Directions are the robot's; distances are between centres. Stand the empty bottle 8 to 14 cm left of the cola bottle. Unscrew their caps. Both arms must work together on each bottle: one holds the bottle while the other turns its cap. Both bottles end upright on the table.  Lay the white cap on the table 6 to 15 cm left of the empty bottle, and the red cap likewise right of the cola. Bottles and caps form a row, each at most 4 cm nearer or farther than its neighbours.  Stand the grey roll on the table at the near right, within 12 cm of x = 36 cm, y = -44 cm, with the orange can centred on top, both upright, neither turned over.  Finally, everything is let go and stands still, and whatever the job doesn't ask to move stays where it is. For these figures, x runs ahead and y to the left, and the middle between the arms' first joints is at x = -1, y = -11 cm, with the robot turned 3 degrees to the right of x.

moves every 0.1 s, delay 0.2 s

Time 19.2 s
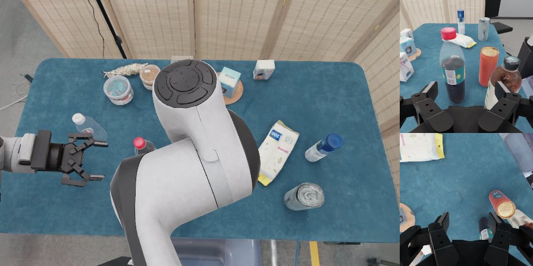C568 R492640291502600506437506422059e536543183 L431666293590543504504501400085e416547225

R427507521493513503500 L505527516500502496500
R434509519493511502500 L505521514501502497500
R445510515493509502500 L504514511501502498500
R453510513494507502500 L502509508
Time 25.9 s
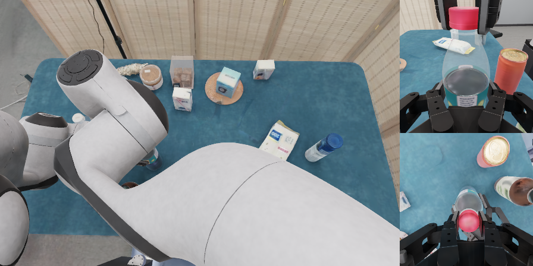C568 R455655302500600500451500413028e533552220 L457678302592537491490500400058e428557245

R500497497499421500490 L501503499
R500496497499421500490 L501503499
R501495497498424500490 L501503499
R501495496498427499490 L501503499
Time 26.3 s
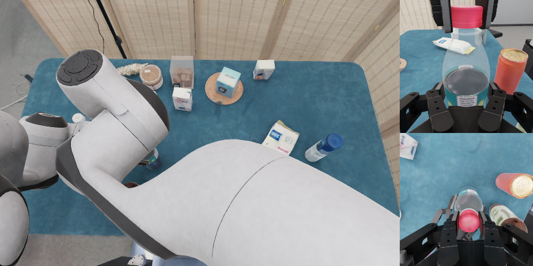C568 R455655302500600501535501406028e534552222 L457678302592538491490500400058e428557245

R501495496498438499490 L501503499
R501496495498447499490 L501503499
R501496495498460500490 L501503499
R502495495498470500490 L501503499
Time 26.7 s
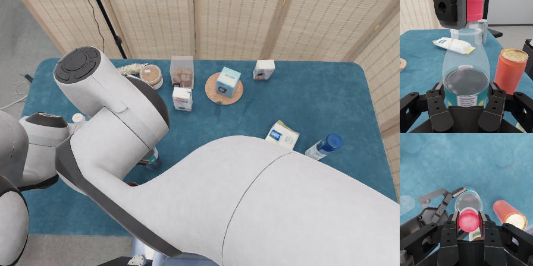C568 R454653303500600501587501450028e536552222 L457678302592538491490500400058e428557245

R502491495498481500490 L501503499
R502487495498489499490 L501503499
R503484495498493499490 L501503499
R504482494498495499490 L501503499
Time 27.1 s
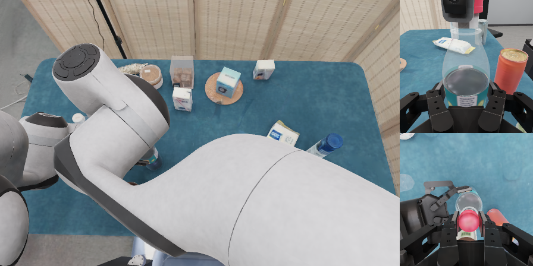C568 R454651303499600502597501476028e537552223 L457678302592538491490500400058e428557245

R506484492498496499490 L501503499
R507487491497497499490 L501503499
R508491489497498499490 L501503499
R508494488497498499490 L501503499
